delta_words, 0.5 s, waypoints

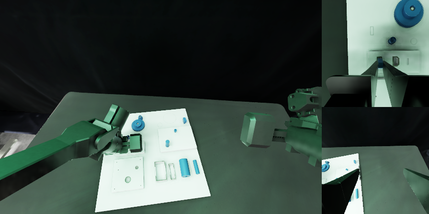R 253 275 173, 6 66 75, 99 2 -10, 86. L -165 513 216, -4 95 31, 99 1 10, 6. Camera 558, -1 78 63, 100 1 0

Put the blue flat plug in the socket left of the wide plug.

R right 0 L left 1 down 7 tipaway 0 close 6
